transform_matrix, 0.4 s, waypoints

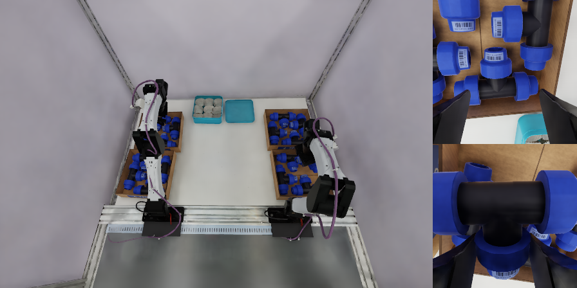R 241 -376 117, 9 -35 -93, -97 -25 0, 55. L 492 349 137, 11 44 -89, 99 3 14, 75. Camera -159 -4 981, 49 5 -87, 1 -100 -5
right matrix: 0.230 -0.969 0.091 0.241 -0.903 -0.247 -0.351 -0.376 0.362 -0.001 -0.932 0.117; gripper: 0.055
left matrix: -0.086 0.990 0.110 0.492 0.899 0.030 0.437 0.349 0.430 0.137 -0.893 0.137; gripper: 0.075

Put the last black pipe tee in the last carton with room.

right matrix: 0.079 -0.997 0.021 0.230 -0.905 -0.081 -0.419 -0.408 0.419 0.014 -0.908 0.116; gripper: 0.014
left matrix: -0.086 0.990 0.110 0.492 0.898 0.030 0.438 0.349 0.431 0.136 -0.892 0.137; gripper: 0.076
